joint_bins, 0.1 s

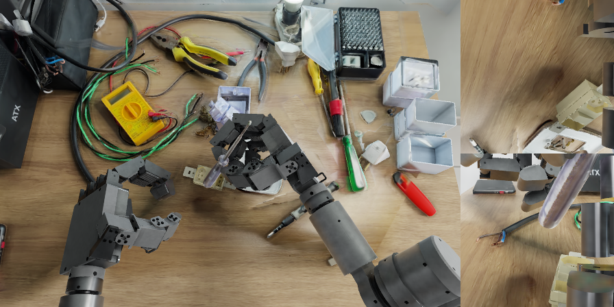R joints -95 92 -132 99 134 22 110, 446 -44 120, -27 95 -18, -79 -12 60, 8, tips -60 -78 126, -63 -102 126, -32 -95 98, -5 -90 64. L joints -72 -105 -45 105 83 -49 79, 382 39 104, 3 -82 -57, 78 38 -50, 37, tips -58 86 125, -62 130 122, -39 154 127, -11 105 32. Camera 294 -68 619, 33 2 -94, 1 -100 -2

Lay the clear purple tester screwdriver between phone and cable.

121 141 128 129 133 141 134 8 128 127 127 128 127 129 128 128 128 128 128 128 119 135 139 116 153 118 119 73 128 128 128 128 128 128 128 128 128 128 128 128
